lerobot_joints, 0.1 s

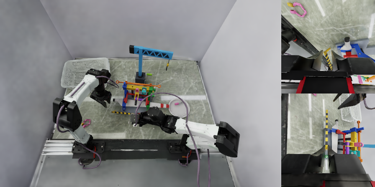R joints 63 65 32 5 -2 -41, 173 -1 136, 36 80 -48, 82 -4 57, 8. L joints -19 97 83 -84 -4 -81, 245 200 139, -11 11 -99, 87 -46 -15, 34. Camera -150 -2 952, 50 -2 -86, 0 -100 2
{"right_j1.pos": 62.9, "right_j2.pos": 65.4, "right_j3.pos": 31.7, "right_j4.pos": 5.5, "right_j5.pos": -2.1, "right_j6.pos": -41.0, "right_grip.pos": 9, "left_j1.pos": -19.0, "left_j2.pos": 96.9, "left_j3.pos": 83.0, "left_j4.pos": -83.9, "left_j5.pos": -4.4, "left_j6.pos": -81.2, "left_grip.pos": 39}

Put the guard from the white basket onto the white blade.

{"right_j1.pos": 50.6, "right_j2.pos": 61.9, "right_j3.pos": 27.2, "right_j4.pos": 3.3, "right_j5.pos": -23.1, "right_j6.pos": -36.6, "right_grip.pos": 0, "left_j1.pos": -19.0, "left_j2.pos": 96.9, "left_j3.pos": 83.0, "left_j4.pos": -84.0, "left_j5.pos": -4.4, "left_j6.pos": -81.4, "left_grip.pos": 39}
